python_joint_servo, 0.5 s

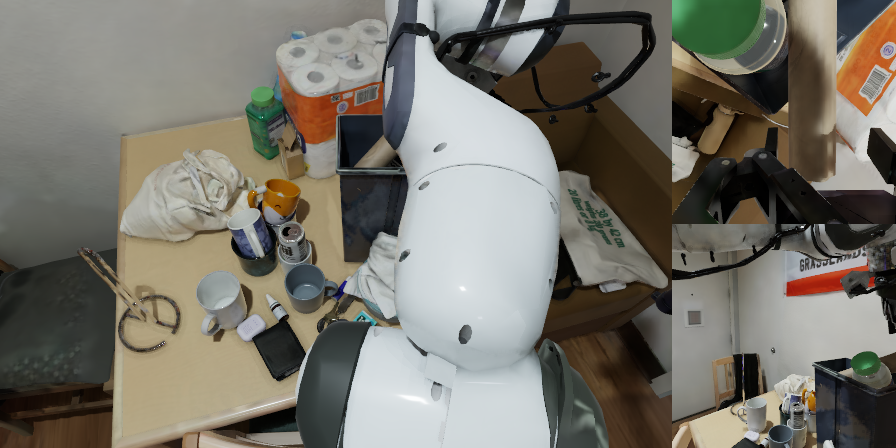R joints -20 27 -11 -62 16 111 24, 712 -322 453, 41 -1 -91, 76 56 33, 68. Camera 149 0 919, 56 -13 -82, -23 -97 0
arm.servo_j([-0.348, 0.475, -0.186, -1.083, 0.278, 1.929, 0.413])
arm.gripper.move(0.068)

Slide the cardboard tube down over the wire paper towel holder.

arm.servo_j([-0.326, 0.542, -0.186, -1.139, 0.280, 2.054, 0.416])
